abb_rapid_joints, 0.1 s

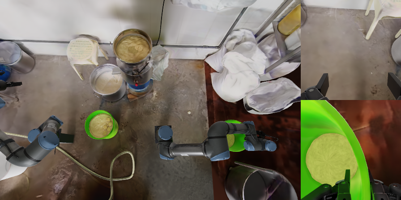R joints -179 -136 -73 -57 101 -69, -68 -1294 304, 20 -7 -98, -35 -94 0, 24. L joints -44 -54 -111 -84 71 40, 374 595 696, 47 2 -88, 3 -100 0, 88. Camera -100 -391 1772, 28 -1 -96, -3 -100 1
T_ROB_R: MoveAbsJ [-179.0,-135.6,-73.2,-57.1,101.4,-68.6], vmax, fine, tool0;
T_ROB_R: g_MoveTo 24.4;
T_ROB_L: MoveAbsJ [-44.3,-53.7,-110.6,-84.1,71.1,39.7], vmax, fine, tool0;
T_ROB_L: g_MoveTo 87.5;

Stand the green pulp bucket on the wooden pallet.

T_ROB_R: MoveAbsJ [-179.6,-138.4,-69.0,-60.0,101.9,-69.1], vmax, fine, tool0;
T_ROB_R: g_MoveTo 23.6;
T_ROB_L: g_MoveTo 87.6;
